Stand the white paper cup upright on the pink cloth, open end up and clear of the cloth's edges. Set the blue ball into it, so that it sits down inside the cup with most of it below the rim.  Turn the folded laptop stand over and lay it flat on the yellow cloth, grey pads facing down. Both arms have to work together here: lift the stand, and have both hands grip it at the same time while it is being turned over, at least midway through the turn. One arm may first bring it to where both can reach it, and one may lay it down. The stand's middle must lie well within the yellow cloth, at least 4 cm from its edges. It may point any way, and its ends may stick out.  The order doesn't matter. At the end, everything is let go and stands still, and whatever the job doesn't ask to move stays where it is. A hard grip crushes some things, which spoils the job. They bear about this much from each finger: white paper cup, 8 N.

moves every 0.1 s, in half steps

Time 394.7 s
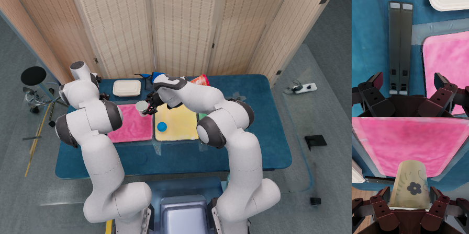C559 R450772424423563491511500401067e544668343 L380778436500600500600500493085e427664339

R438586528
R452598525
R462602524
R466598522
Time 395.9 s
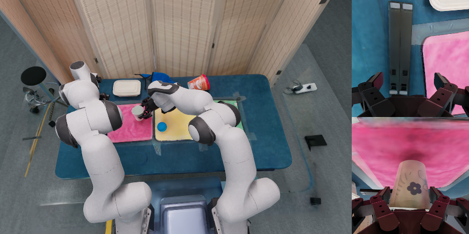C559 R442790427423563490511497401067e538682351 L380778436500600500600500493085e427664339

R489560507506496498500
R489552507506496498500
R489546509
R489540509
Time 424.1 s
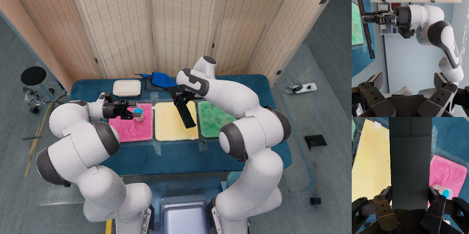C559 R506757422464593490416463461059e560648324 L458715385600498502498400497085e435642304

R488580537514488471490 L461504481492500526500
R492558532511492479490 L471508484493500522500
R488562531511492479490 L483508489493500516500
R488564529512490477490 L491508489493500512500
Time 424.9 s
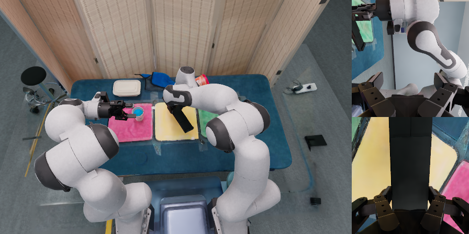C559 R501779424486599493416484449059e551658335 L454716384600507501507400499085e435641301

R490572531516488473490 L498500494496498506500
R490554529513492479490 L502500496
R492558530513494485490 L506500496
R496558530511496489490 L508504497
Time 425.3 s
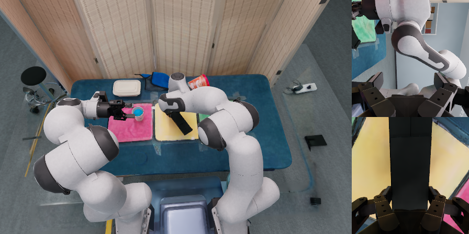C559 R498790425495600495417493444059e546663339 L453715384600509502509400501085e435641299

R502556530511496491490 L506504496
R504550528511498491490 L504504496
R504534526511498493490
R502524524510500495490
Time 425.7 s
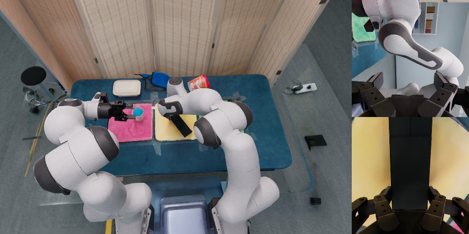C559 R498800426498600496418496443059e543668343 L454716383600509502509400501085e435640299

R502516524508500495490
R505512522508500495490
R505510522508500495490
R505510522510500497490
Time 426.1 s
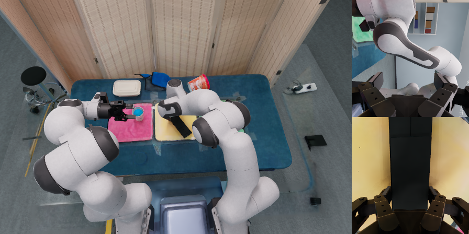C559 R497803426498600496418496442059e542671344 L454716383600509502509400501085e435640299

R505510522510500497490
R507510522508500497490
R507508520508500497490
R507502522508500497490
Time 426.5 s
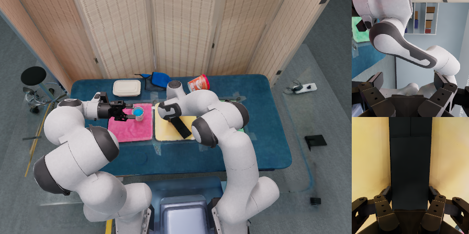C559 R498806426498600496418496442059e541672345 L454716383600509502509400501085e435640299

R505498520508500497490
R505496520508500497490
R505496520508500497490
R505496520508500497490
R505496520508500497490
R505498518508500497490
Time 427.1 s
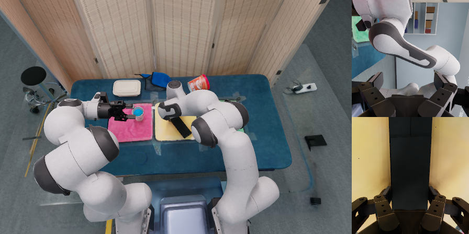C559 R498806427499600497418498442059e541672345 L454716383600509502509400501085e435640299

R503498512506500498490
R502498506
hold
hold
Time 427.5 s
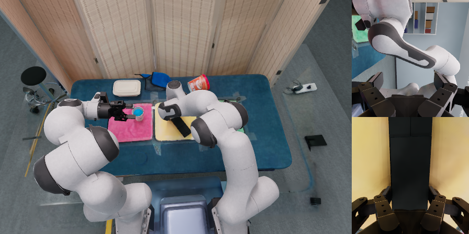C559 R498806429500600500418500442059e541672345 L454716383600509502509400501085e435640299

hold
hold
hold
R502498498500500500526
R502498498500500500526
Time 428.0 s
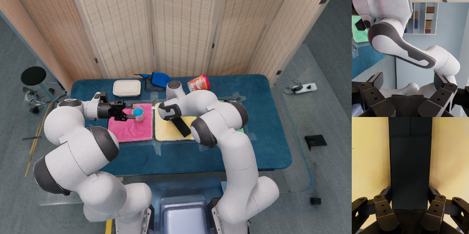C559 R498806429500600500418500442062e541672345 L454716383600509502509400501085e435640299

R502498498500500500526
R502498498498500500519
R502478496498500500508
R500458496
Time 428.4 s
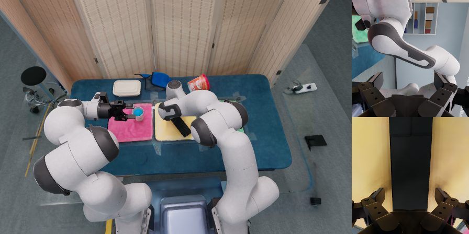C559 R498805429500600501418500442085e541672344 L454716383600509502509400501085e435640299

R502424496
R503392492
R505372490
R505364486
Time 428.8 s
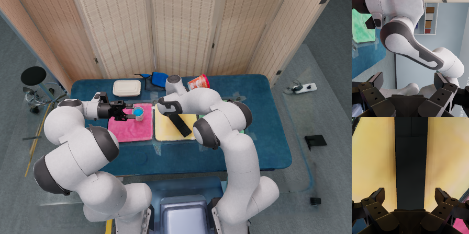C559 R497793431499600501418500442085e543667341 L454716383600509502509400501085e435640299

R507380484
R507402482
R509440481
R509472481
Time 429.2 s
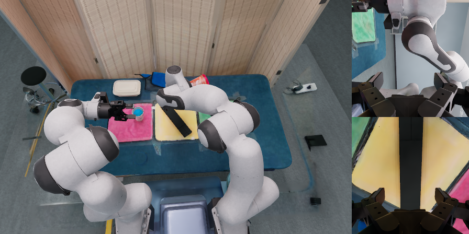C559 R497778431499600501418500442085e545661336 L454716383600509502509400501085e435640299

R507494480
R507502480
R507502482
R505498486
